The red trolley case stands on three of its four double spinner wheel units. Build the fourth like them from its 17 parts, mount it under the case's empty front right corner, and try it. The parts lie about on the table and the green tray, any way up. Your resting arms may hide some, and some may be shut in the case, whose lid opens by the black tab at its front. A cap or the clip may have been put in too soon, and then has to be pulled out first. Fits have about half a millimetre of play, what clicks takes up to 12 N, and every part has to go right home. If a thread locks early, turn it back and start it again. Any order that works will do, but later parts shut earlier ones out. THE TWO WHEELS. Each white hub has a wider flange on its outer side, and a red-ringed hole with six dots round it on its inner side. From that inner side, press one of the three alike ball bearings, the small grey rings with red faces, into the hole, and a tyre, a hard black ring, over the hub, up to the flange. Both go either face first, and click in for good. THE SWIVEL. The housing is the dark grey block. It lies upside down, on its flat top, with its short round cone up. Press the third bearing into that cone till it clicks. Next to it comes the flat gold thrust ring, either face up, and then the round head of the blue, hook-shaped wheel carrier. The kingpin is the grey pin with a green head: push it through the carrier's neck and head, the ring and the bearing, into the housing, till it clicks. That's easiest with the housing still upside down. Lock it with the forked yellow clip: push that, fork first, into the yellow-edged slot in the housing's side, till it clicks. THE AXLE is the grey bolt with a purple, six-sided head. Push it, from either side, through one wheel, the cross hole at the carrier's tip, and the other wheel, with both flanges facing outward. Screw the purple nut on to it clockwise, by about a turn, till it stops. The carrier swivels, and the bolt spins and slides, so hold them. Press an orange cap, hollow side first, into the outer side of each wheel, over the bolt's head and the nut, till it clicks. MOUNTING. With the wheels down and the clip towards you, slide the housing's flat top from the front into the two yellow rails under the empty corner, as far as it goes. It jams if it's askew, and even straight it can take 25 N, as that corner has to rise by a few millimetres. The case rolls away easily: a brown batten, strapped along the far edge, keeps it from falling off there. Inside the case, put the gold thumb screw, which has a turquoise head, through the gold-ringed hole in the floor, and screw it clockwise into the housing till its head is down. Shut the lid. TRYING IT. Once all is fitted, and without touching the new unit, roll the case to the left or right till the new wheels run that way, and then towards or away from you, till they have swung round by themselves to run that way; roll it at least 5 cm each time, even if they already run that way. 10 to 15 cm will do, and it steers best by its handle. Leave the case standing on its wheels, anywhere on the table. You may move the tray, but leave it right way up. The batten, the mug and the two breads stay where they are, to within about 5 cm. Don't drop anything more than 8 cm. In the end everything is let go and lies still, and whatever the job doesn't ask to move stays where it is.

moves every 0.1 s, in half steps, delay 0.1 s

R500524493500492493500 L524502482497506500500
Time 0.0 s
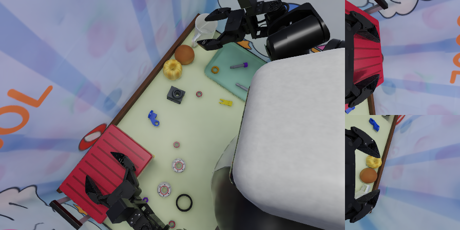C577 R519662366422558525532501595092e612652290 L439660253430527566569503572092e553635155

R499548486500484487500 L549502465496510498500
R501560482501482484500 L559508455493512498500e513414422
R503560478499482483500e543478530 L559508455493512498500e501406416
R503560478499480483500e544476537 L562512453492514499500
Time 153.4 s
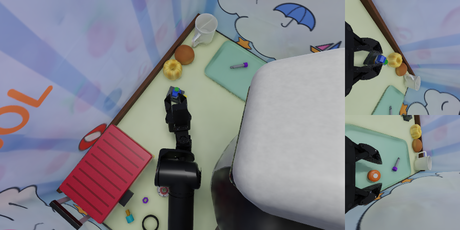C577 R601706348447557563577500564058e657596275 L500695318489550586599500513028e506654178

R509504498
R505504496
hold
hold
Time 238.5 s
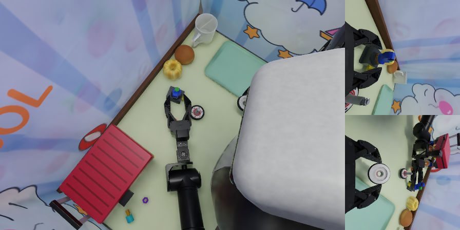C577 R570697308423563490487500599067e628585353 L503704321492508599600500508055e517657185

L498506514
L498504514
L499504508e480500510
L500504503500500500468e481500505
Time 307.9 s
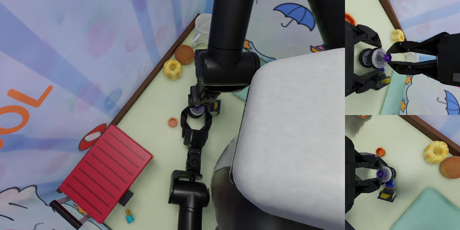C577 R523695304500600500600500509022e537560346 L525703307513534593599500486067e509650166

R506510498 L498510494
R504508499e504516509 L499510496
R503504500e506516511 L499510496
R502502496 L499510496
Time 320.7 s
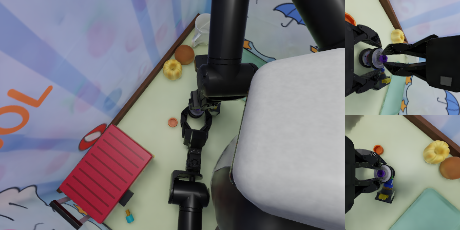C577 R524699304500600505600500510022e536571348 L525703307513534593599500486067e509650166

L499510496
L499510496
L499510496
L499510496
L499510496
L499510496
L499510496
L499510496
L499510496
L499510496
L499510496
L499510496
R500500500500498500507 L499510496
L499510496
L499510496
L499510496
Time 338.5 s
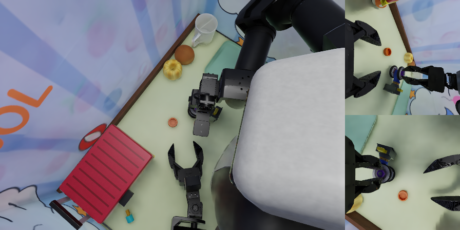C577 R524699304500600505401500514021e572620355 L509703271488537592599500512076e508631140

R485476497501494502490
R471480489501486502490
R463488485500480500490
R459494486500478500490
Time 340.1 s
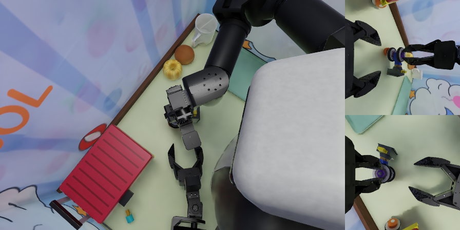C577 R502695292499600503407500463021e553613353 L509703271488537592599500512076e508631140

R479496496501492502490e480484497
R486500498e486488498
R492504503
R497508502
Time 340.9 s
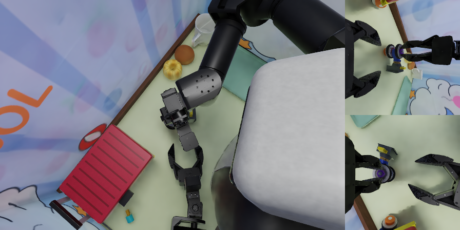C577 R499697291498600504409500459022e550612352 L509703271488537592599500512076e508631140

R497506502
R498504501
hold
hold
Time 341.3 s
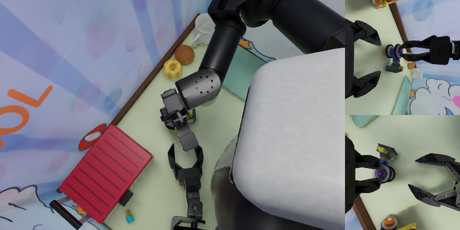C577 R499698291498600504409500459022e550612351 L509703271488537592599500512076e508631140

R496498501
R496498501
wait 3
R496500501504500495490
R496502501508500491490
R497502500506500495490
hold
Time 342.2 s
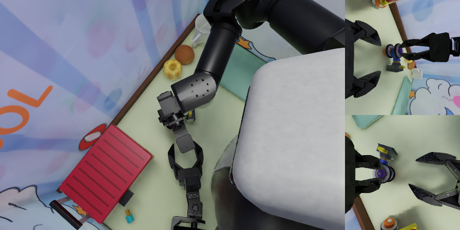C577 R498698291501600507409504459022e547612350 L509703271488537592599500512076e508631140

R504504502
R503504500
R501506502
R502506499
R502506499
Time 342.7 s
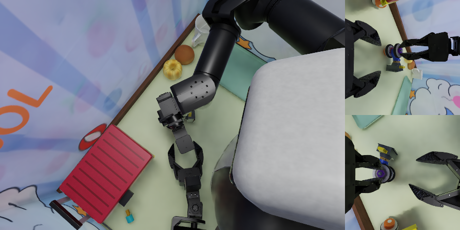C577 R498699292501600508409504459022e547612350 L509703271488537592599500512076e508631140

R502506499e494494499
R503506500e494494499
R506504501
R506504501
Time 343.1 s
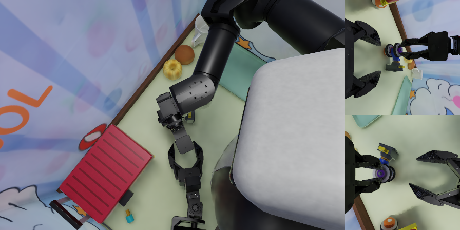C577 R497699292501600507409504459022e546611349 L509703271488537592599500512076e508631140

R506506501
R506506501
R506504501
R506504501
R506504501
R506504501
R506504501
R506504501
R506504501
R506504501
R506504501
R506504501
R506488501
R506472501
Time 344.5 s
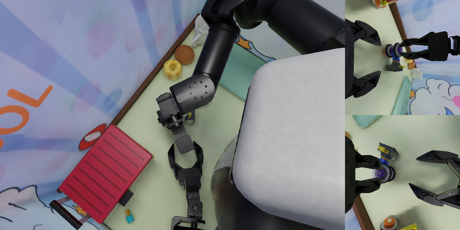C577 R498699292501600508409504459022e546611350 L509703271488537592599500512076e508631140

R500476500
R492486499
R494498499
R494504499
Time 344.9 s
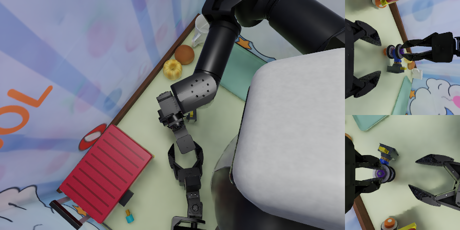C577 R499696292502600508409505459022e546610350 L509703271488537592599500512076e508631140

R494504499
R496502498
R496502498
R496502498
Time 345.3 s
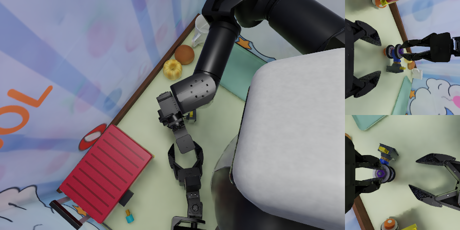C577 R499698292502600508409505459022e546610350 L509703271488537592599500512076e508631140

R496500498
R495498496
R495498496
R495496496
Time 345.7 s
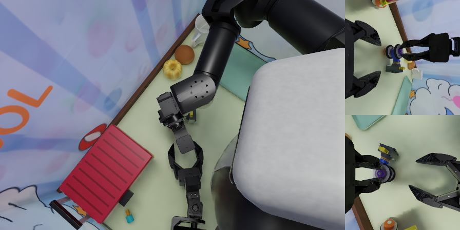C577 R499698292502600508409505459022e546611350 L509703271488537592599500512076e508631140

R496496498
R497498500
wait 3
R502500499
R504502499502500499490
R504504499
R503506500
R501506502
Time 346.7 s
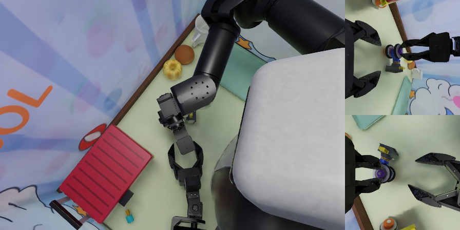C577 R498698292502600508409505459022e546611349 L509703271488537592599500512076e508631140

R500506500
R502506499
R502506499
R503506500
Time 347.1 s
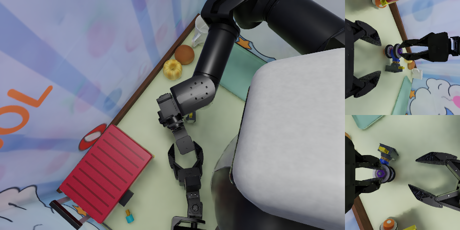C577 R498699292502600508409505459022e546611349 L509703271488537592599500512076e508631140

R501504502
R501504502
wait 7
R502504499
R504506499
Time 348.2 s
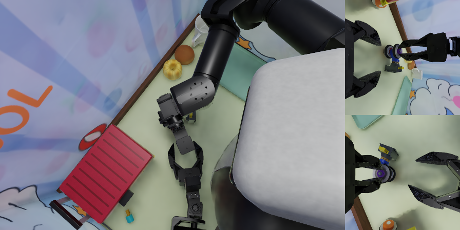C577 R499700292502600508409505459022e546611349 L509703271488537592599500512076e508631140

R504508499
R502508499
R503506500
R503506500
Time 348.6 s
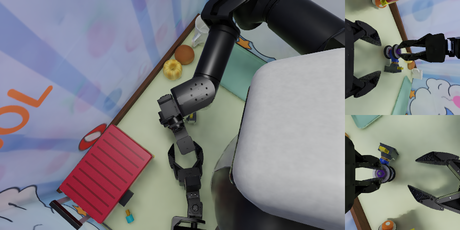C577 R499700291502600508409505459022e546612349 L509703271488537592599500512076e508631140

R503506500
R503506500
R503506500
R503506500
R503506500
R503506500
R503506500
R503506500
R503506500
R503506500
R504506502
R501502502 L485500481491484502484
R498498501 L472500461485470504484
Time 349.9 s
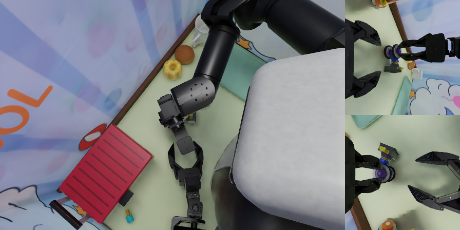C577 R499700291502600508409505459022e546612349 L507703270483540590598502517073e510630139

R498498501502500499514 L475498451484468505487
L474500449482468506495
R497486500 L474498452482468503500
R498472501500500500494 L473496455482466503500
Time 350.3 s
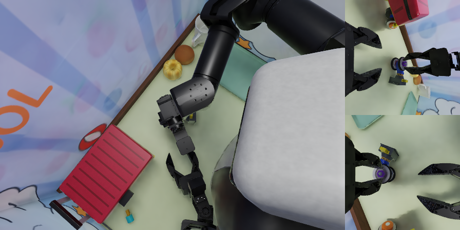C577 R499700292503600509409506459033e546611349 L501703260461549578591509539061e515627136

R499454498494510502492 L472496453484466505500
R497444500488522504493 L472496453484466505500
R498460497484528505500 L471498452484466505500
R499482496481532505500e534510514 L472498453484466505500
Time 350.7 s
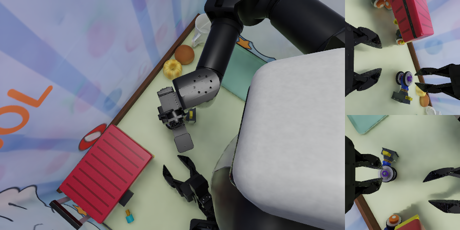C577 R498692292501600504405502468025e548610351 L496703251444555562580518557061e521626136

R504496495481534502500e537518512 L474500452482466503500e561506511
R502496499481532502500 L472498453482466503500e565508516
R502496496480532503500 L468498449484464505500
R500496497480534503500 L469498446486464505500
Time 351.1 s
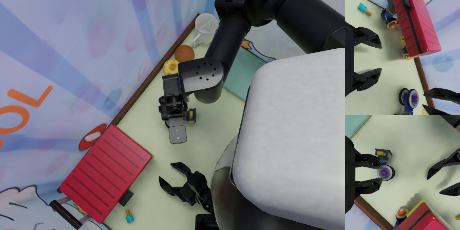C577 R498690291498599489400497494025e557614353 L489703239428559535561531573061e534628139

R501496494480534503500 L473500438488464504500
R502498496481534505500 L475502431490464503500
R503498498488520501500 L487504457493478500500
R505498496490516500500 L492506456497480500500
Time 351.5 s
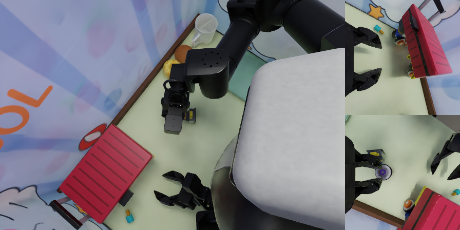C577 R499690291492597478401496515025e565620354 L484703228421559514543537582061e542628141

R499496498487522503500 L490506437500476500500
R503500498487522503500 L490506432500476500500
R503500498488520501500 L498508431504478499500e525466486
R502498496487520503500 L501508429510480497500e523456480
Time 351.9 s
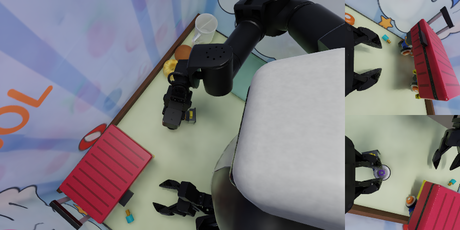C577 R498689290487595472404496529025e571624352 L482703217419559503529535589061e546624140

R502498499487522503500 L504512419511480494500
R503498500491514502500 L502508443506488498500
R502498499491514502500 L504506446507490500500
R502498499490518503500 L507508437513488497500
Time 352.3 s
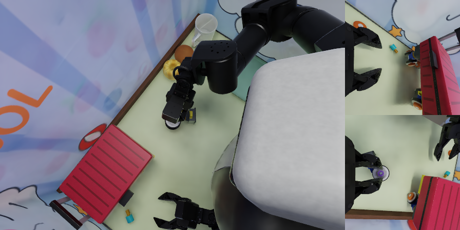C577 R498689290482593467408496540025e577627351 L482705206420560499520528594061e549617137

R504500499488522501500 L509512420515486496500
R504500499493514500500 L506508445509490498500
R503498498491514502500 L506508445508490497500
R503498500487518503500 L506506435513488497500
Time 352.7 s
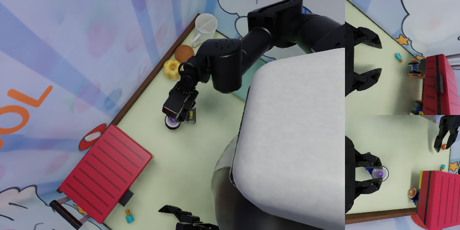C577 R498689290477590464414498550025e582631348 L484706194421562498512518598061e549609133

R506500501487522503500 L508510418513486497500
R504500502491514502500 L507508444509490498500
R506498498491514502500 L505506448509490498500e510474497
R504498502490518503500 L505506438513486497500
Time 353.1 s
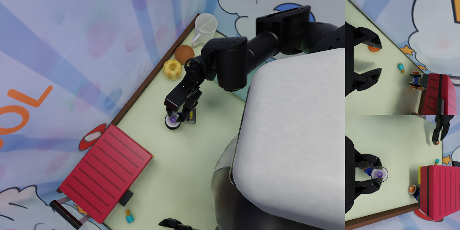C577 R499688291470587461421500562025e590635344 L484707182423563498503507600061e550602131

R509500498487520503500 L508510418515484496500
R506500498491514502500 L506506445509490498500
R508500501488520504500 L503502475
R511498504483528508500
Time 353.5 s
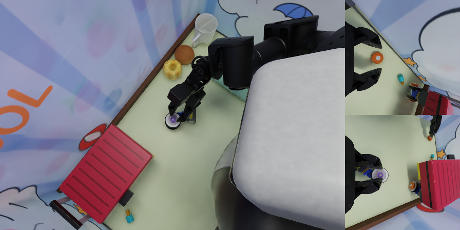C577 R499688291462583459430503571025e600639337 L486708171424564496495500600061e551599130

R526504508479532509500
R534504512480532510500
R553510523485528514500
R568514529488522517500
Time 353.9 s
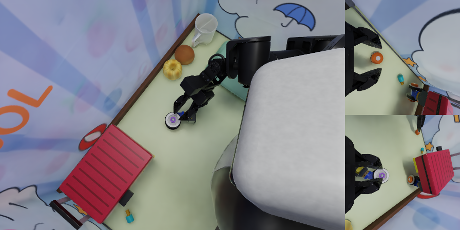C577 R504687293445572458445506583025e619639324 L486708171424564496495500600061e551599130

R569520528491516512500
R570524532494514509500
R570518532495512516500
R574524534495512514500e570440424
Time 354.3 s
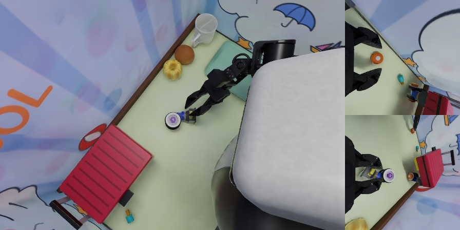C577 R514688298434563460450504587025e638630312 L486708171424565496495500600061e551599130

R558526526496510505500e540464447
R543516520498508507500
R536508518497506510500
R539514518496506505500
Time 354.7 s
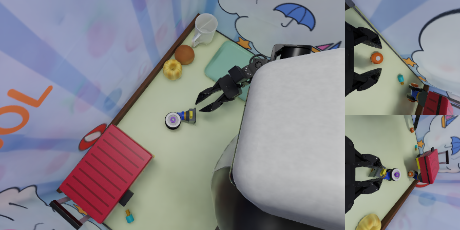C577 R525691303426556462455501589025e648621301 L486708171424565496495500600061e551599130

R531512514498506504500
R524508512498504504500
R520506510498504504500
R514504509
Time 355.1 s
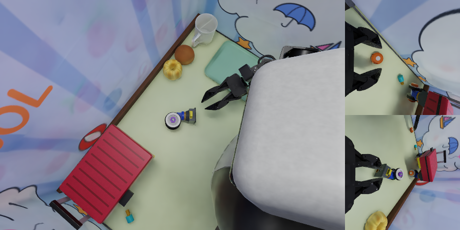C577 R530692305423552464458501591025e650619297 L486708171424565496495500600061e551599130

R512504506500502503500
R510502507
R513506507498502501500
R512504506500502503500
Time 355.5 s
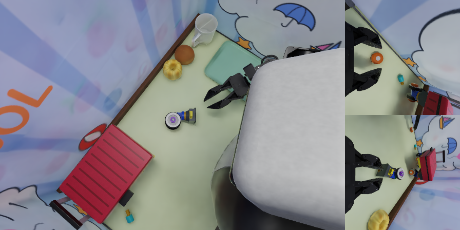C577 R532693306422551464458500591025e650618296 L486708171424565496495500600061e551599130

R510504503
R504502502
hold
hold
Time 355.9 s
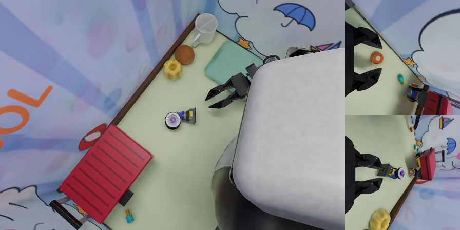C577 R533693307421550465459500591025e650618295 L486708171424565496495500600061e551599131

hold
L500512500
L498522501
L498524501
L498520501
L501514502
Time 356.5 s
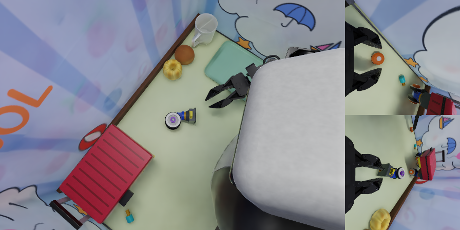C577 R533693307421550465459500591025e650618295 L485712171424564496495500600061e551602131

L500512503
L501514502
L501516502
L501514502
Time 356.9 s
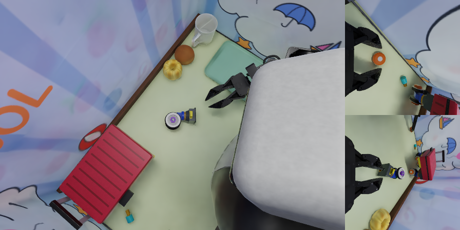C577 R533693307421550465459500591025e650618295 L485715171424564496495501600061e552604132

L500508503500500500467
L500504503500500500467
L502502503502500499474
L502502503502500499488
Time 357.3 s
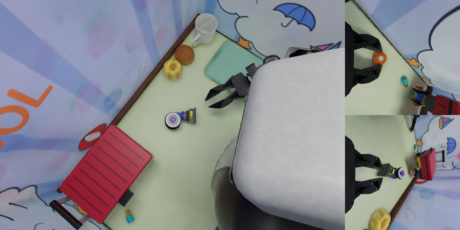C577 R533693307421550465459500591025e650618295 L485716171424564496495500600041e552605133

L502502503500500500488
L502502503500502500488
hold
hold
